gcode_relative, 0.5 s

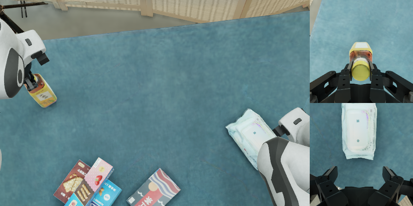R 382 -426 172, 0 0 -100, 48 -88 0, 85. L 678 284 208, 0 0 -100, -90 -43 0, 29. Camera 241 -27 1341, 27 -3 -96, -12 -99 0

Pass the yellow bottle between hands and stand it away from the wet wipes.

T1 G91 G1 X0.3 Y1.5 Z0.4 A0.0 B0.3 C0.0 S85.0
T2 G91 G1 X0.8 Y-0.1 Z-10.9 A0.0 B0.0 C0.0 S0.0
